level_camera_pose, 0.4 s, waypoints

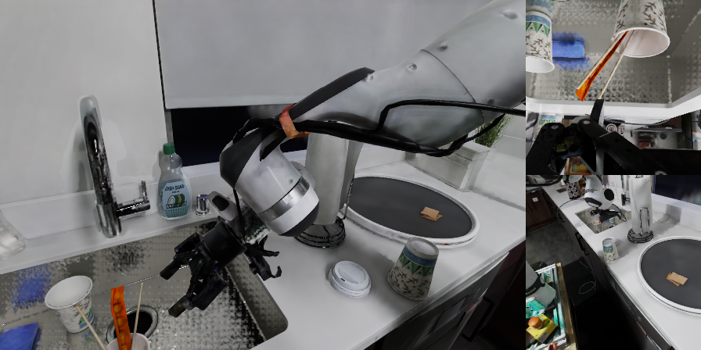R -156 403 333, -72 57 -39, 48 -1 -88, 88. Camera 461, 2 42 91, 100 -5 0
R461601333428557461548499412088

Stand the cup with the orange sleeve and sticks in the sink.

R461600333428557461548500412088
